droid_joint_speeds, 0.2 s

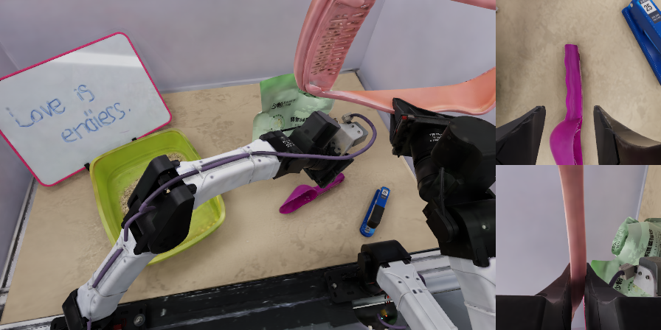R joints 0 24 49 -32 22 89, 221 -337 364, 91 -39 -13, -15 -1 -99, 8. L joints -65 137 120 -24 3 3, 261 -266 110, 26 -70 -66, -94 -35 1, 50. Camera -124 1 749, 56 -9 -82, -16 -99 0

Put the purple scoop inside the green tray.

[0.00, 0.00, 0.00, 0.00, 0.00, 0.00, 1.00, -0.01, 0.56, 0.70, -0.41, -0.04, 0.01, 0.43]
